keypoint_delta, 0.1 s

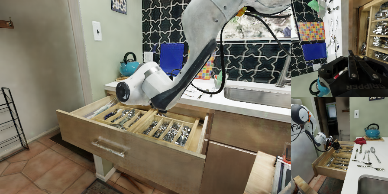R 90 265 713, 50 36 79, -20 93 -30, 0. Camera 298, 0 34 94, 100 0 0

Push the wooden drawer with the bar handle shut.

R475498468505502497505502497
